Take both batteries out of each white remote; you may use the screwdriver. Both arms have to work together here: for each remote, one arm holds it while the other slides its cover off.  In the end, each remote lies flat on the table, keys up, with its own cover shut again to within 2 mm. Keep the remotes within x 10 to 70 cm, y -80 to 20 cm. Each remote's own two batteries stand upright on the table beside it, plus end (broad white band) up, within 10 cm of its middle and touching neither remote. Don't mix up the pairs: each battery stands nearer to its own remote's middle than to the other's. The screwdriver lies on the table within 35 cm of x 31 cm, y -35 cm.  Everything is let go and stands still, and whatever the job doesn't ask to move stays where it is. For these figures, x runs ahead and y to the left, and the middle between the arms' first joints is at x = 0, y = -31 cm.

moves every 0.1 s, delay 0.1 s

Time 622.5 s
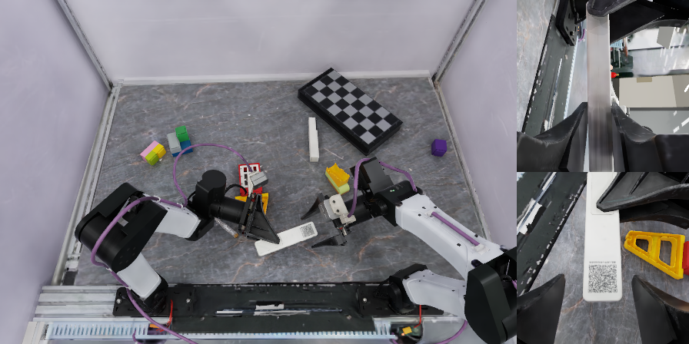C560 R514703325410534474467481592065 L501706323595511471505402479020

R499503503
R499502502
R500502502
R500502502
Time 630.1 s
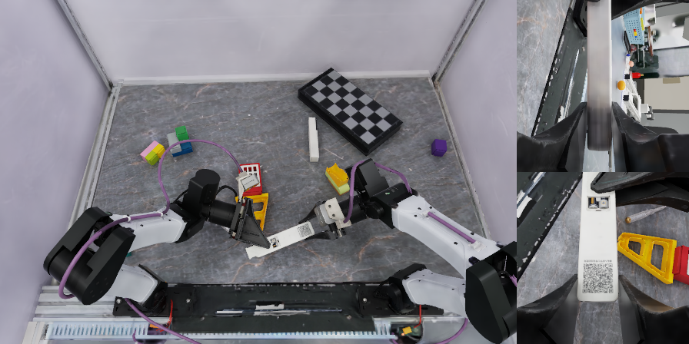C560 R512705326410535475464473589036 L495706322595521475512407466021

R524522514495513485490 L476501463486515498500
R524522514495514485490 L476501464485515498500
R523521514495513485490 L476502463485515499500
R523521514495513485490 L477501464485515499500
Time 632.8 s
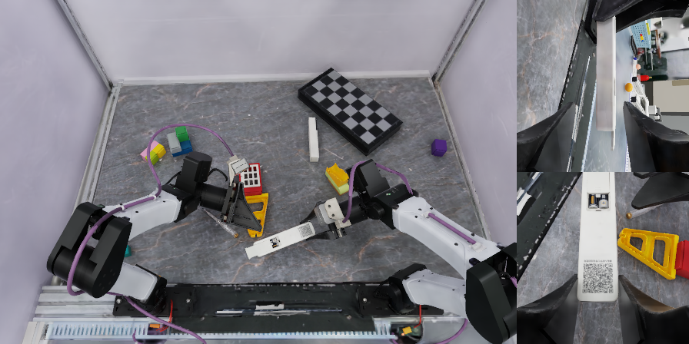C560 R513706327410537476466475590036 L490704332595523477512409459046

R517516507494505499490 L507508500521507507500
R524525509491507498490 L510512499523506509500
R526530506488507498490 L511513501524505509500
R525530503488506499490 L512510506526504509500
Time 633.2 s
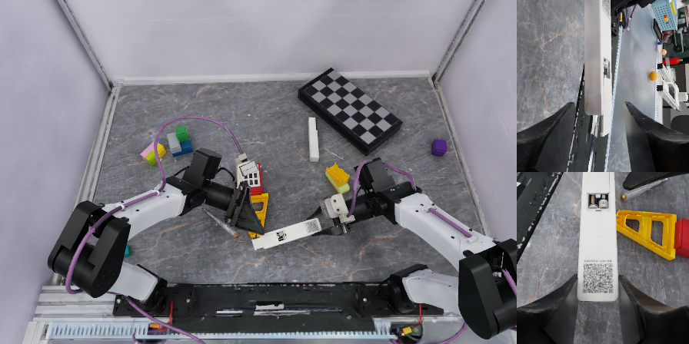C560 R518710331409538482473479594036 L492706331591533474512420442046

R525528502489506500490 L512508509528504509500
R524527503489505501490 L512507510529504508500
R524526502489505501490 L512506510529504508500
R522525501489505501490 L512505511529503508500
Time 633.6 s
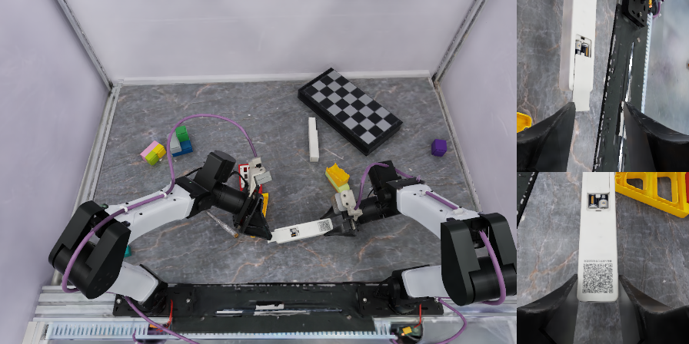C560 R528720335409540488483491598036 L496710331586545477513437424046

R518520502491505502490 L512503511528503507500
R511513502494503502490 L508499512523501505500
R507512501496501502490 L509497513524501504500
R504511501 L510496514525501504500
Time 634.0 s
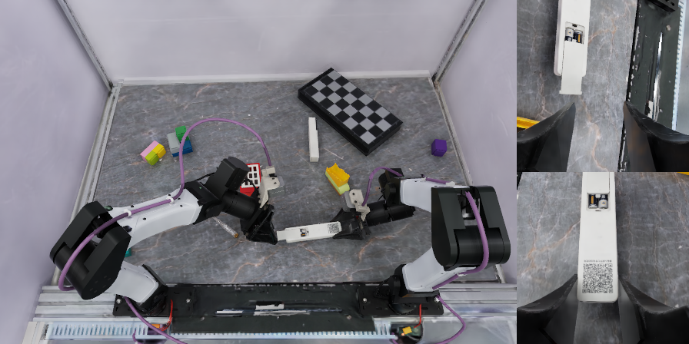C560 R534727336408539491490500599036 L499714331581556483513455412046

R503509500 L510493513522502503500
R501509500 L511492514522502502500
R500508501 L511490516521501501500
R499509501 L512491514521501501500
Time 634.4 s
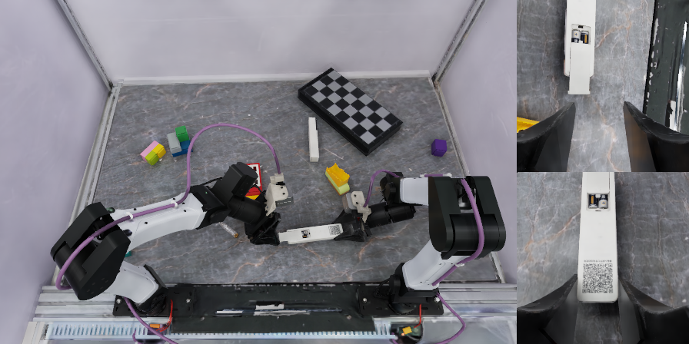C560 R535731336408538490490501599036 L501716332577563490511471405046

R499507500 L510490513517501500500
R499505499 L510490514517500500500
R499503498 L511490514518500500500
R499502497 L513491513519501501500
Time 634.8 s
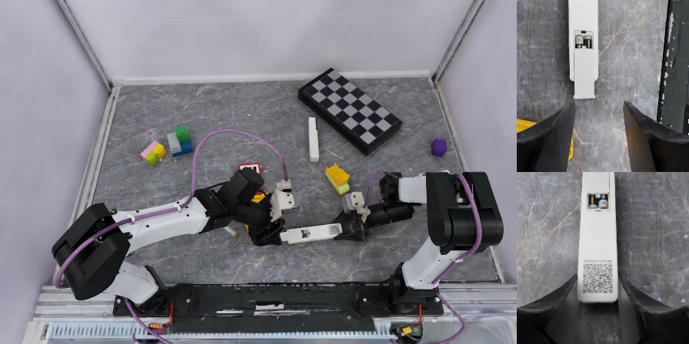C560 R535732337408538490489500599036 L503717333575566496509484402046

R499502496 L512491512517501501500
R499502496497500501490 L509490513513500500500
R499501496 L507490513509499499500
R499500497 L506489512506498498500
